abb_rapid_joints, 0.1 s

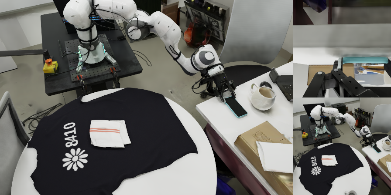R joints 59 88 -8 -39 -73 142 109, 575 668 -25, 83 10 -54, -12 99 -1, 72. Camera 1165 -41 883, -63 22 -74, 34 94 -1
MoveAbsJ [58.8,88.2,-8.2,-38.9,-72.5,142.5,109.4], vmax, fine, tool0;
g_MoveTo 71.6;

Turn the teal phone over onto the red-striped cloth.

MoveAbsJ [61.9,74.2,-11.0,-58.4,-76.2,145.4,116.8], vmax, fine, tool0;
g_MoveTo 55.5;
